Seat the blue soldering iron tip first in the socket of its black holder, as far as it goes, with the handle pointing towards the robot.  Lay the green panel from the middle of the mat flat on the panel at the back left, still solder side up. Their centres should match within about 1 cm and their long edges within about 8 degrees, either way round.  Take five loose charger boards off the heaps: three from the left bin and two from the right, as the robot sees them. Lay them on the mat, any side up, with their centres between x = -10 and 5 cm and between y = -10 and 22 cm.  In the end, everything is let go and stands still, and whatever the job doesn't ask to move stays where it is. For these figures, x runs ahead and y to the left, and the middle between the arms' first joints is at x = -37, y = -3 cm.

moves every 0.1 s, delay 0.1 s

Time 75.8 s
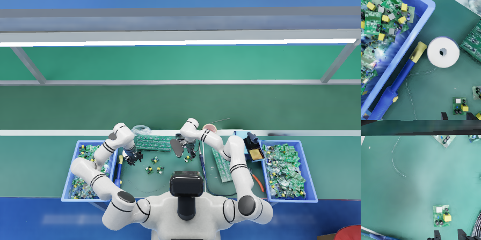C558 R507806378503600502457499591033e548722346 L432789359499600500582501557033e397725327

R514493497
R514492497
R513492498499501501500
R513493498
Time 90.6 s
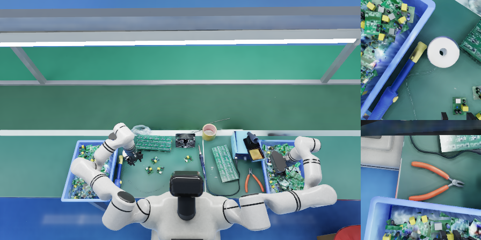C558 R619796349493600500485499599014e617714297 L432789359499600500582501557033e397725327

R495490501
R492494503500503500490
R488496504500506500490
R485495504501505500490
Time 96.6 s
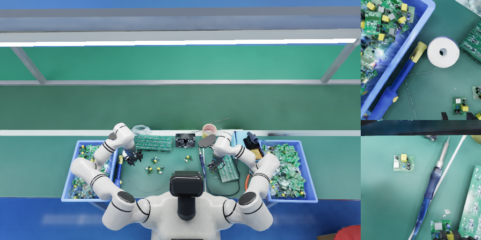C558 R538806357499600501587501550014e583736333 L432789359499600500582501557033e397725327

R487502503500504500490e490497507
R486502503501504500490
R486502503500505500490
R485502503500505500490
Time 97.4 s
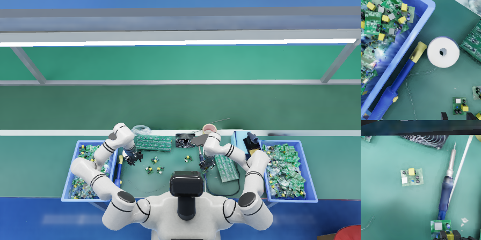C558 R527808358499600500593500536014e573738336 L432789359499600500582501557033e397725327

R485503503500505500490
R485502502500505500490
R486502503501504500490
R485502503501504500490
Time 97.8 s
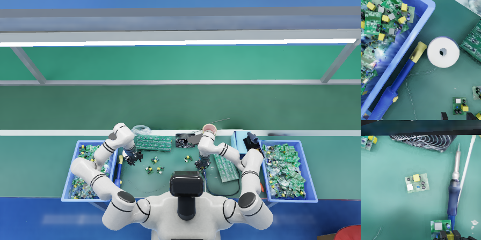C558 R522810359500600500596500528014e568738338 L432789359499600500582501557033e397725327

R486503503500505500490
R485503503500505500490
R485502503501505500490
R485502503501504500490
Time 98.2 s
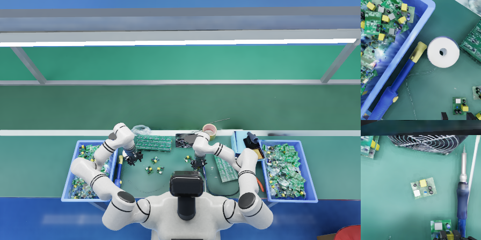C558 R516811359500600500598500521014e562739339 L432789359499600500582501557033e397725327

R488506503500503500490
R490509502500503500490
R491510502
R493507502
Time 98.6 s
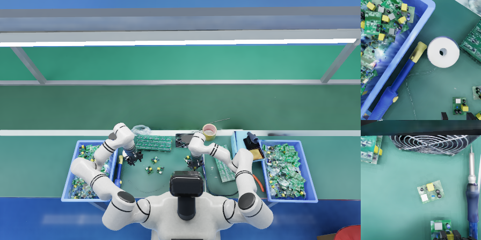C558 R512814360500600499599500516014e558739339 L432789359499600500582501557033e397725327

R495507502
R496508502e499496503
R497509501e500495503
R498504502
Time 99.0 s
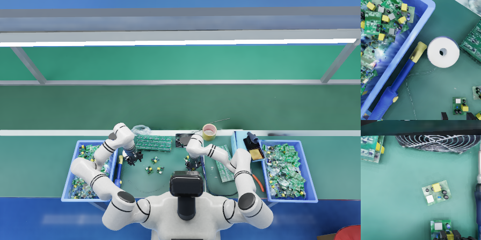C558 R510818360500600499599500516014e557740338 L432789359499600500582501557033e397725327

R500501502501501500521
R499499502501501500521
R500499502500500500517
hold
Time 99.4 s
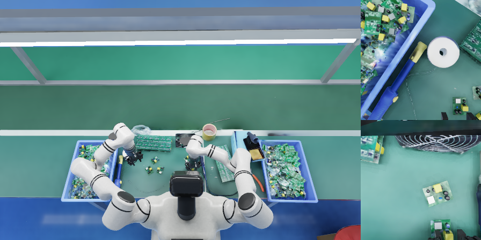C558 R510819360500600500599500516032e557739339 L432789359499600500582501557033e397725327

hold
hold
hold
R500494501
R500488500
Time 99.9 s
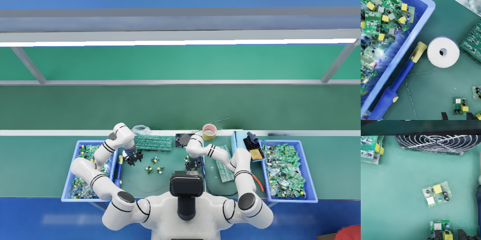C558 R510818360500600500599500516033e557739339 L432789359499600500582501557033e397725327

R500485500
R500485500
R501485500
R501488500
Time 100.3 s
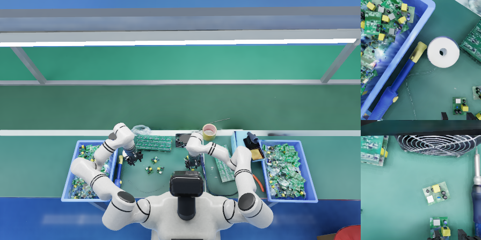C558 R509813360500600500599500516033e557736340 L432789359499600500582501557033e397725327

R501494500
Re501495503
Re501495503
hold
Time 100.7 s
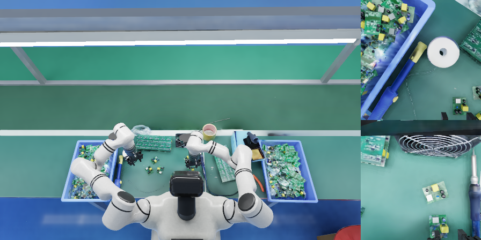C558 R510810360500600500599500515033e557735341 L432789359499600500582501557033e397725327

hold
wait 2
R503501503502500500500e503501499
R511503509507500500500e513505497
R520504515513501500500e525509493
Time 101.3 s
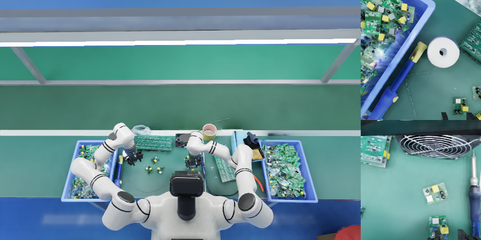C558 R510810361500600503599500516033e559735341 L432789359499600500582501557033e397725327

R525503515515501501500e533511489
R523501510515500503500e534511486
R518499504512501503500e530509486
R512499500507501502500e519506490
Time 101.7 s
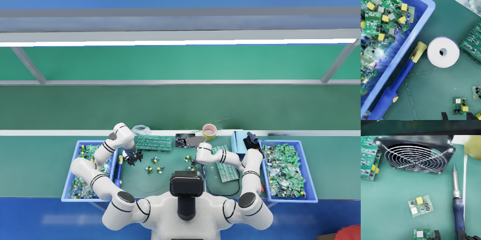C558 R518810365497597523599499516033e570738337 L432789359499600500582501557033e397725327

R506500501e509502495
R503501501
hold
hold
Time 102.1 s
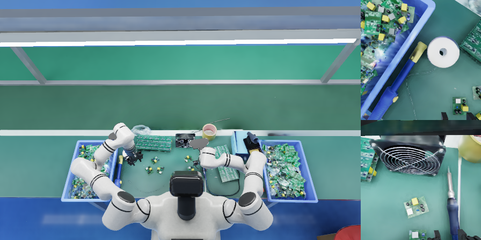C558 R520810366496596527599500516033e574740335 L432789359499600500582501557033e397725327

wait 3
R507501504504500501500e509503495
R516501509512500502500e524507484
R518499507513500502500e526507482
R510499503506500501500e514504489
R503499502
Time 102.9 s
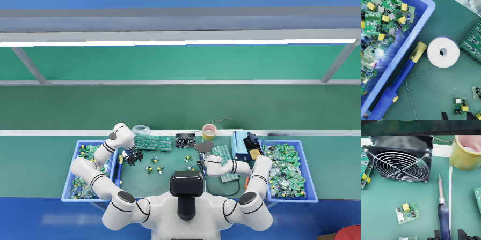C558 R525810368494592539599500516033e581742330 L432789359499600500582501557033e397725327

hold
hold
hold
R499504501500500500508
R499507502500501500508
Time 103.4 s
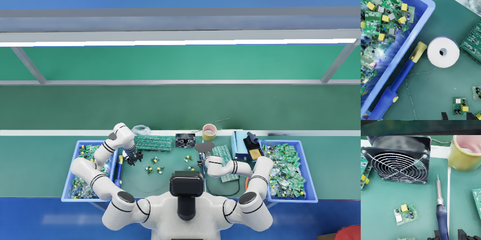C558 R525810369494591540599500516035e581742330 L432789359499600500582501557033e397725327

R498509502500501500505
R497508502
R498507501
R499506501
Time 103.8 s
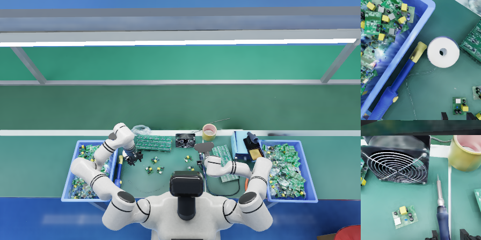C558 R525813370494591540599500515041e581743329 L432789359499600500582501557033e397725327

R499505501
R499505500
R499505499
R499505499
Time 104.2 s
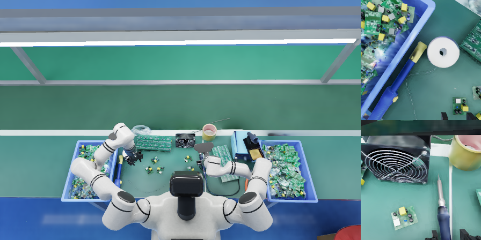C558 R525815370494591540599500515041e581744328 L432789359499600500582501557033e397725327

R499505500
R499505500
R499505500
R499505499
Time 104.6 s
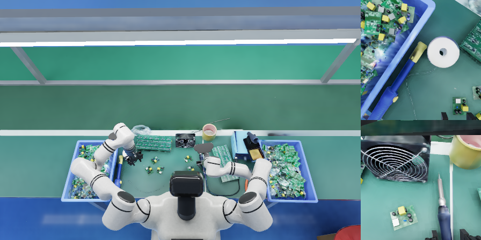C558 R525817371494591540599500515041e581744328 L432789359499600500582501557033e397725327

R499505499
R499505499
R499505499
R499505499
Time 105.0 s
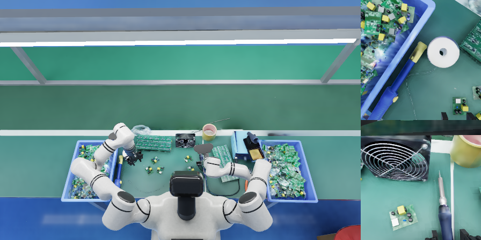C558 R525819371494591540599500515041e581745327 L432789359499600500582501557033e397725327

R499503499500500500460
R499501499500500500460
R499500499500500500472
R499500499500500500481
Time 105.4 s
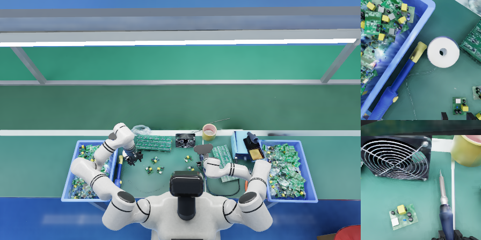C558 R524820371494591540599500515019e581746327 L432789359499600500582501557033e397725327

R500500499500500500481
R500500499500500500481
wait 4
R500494500
R500488500
R499485502
